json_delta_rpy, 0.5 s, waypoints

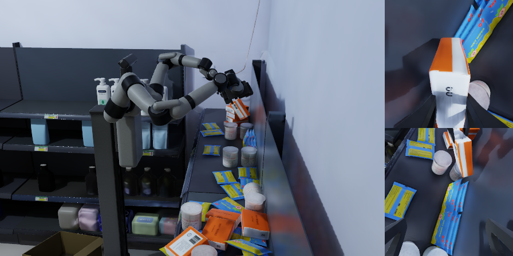R 521 -31 312, 2 75 -66, 92 25 31, 88. L 515 204 233, 57 -16 -81, -75 -51 -43, 29. Camera 473 -1756 788, -9 94 -34, 100 9 0

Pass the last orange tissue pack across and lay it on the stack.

{"right": {"position": {"x": 2.3, "y": -3.7, "z": -2.7}, "rotation": {"roll": -0.6, "pitch": 0.7, "yaw": -1.1}, "grip": 1.00}, "left": {"position": {"x": 4.6, "y": 77.3, "z": 6.5}, "rotation": {"roll": 14.1, "pitch": -2.6, "yaw": 9.2}, "grip": 0.00}}
